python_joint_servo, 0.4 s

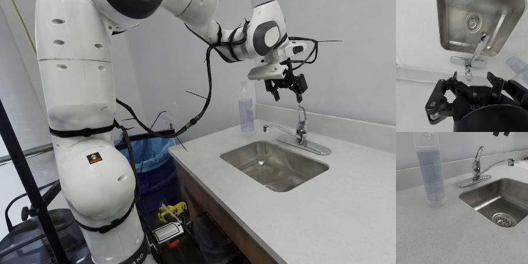R joints 7 9 0 -108 -2 138 4, 680 87 225, 33 3 -94, -9 100 0, 88. Camera 28 -427 426, 42 85 -33, 86 -49 -16
arm.servo_j([0.128, 0.164, 0.005, -1.887, -0.033, 2.409, 0.062])
arm.gripper.move(0.088)

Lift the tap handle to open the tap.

arm.servo_j([0.127, 0.145, 0.009, -1.909, -0.029, 2.415, 0.054])
arm.gripper.move(0.087)
